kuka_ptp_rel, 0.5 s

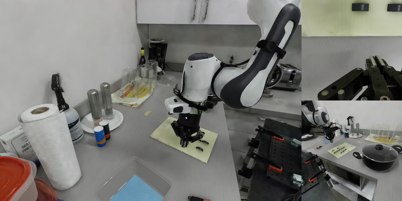R joints -1 23 25 -139 -29 159 -44, 425 230 75, 2 1 -100, -100 -7 -2, 6. Camera 259 645 495, 56 -69 -47, -77 -63 1

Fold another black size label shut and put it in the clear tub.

PTP_REL {A1 6.90, A2 3.05, A3 1.11, A4 8.66, A5 1.50, A6 -6.28, A7 5.14}
GRIP(0.0)
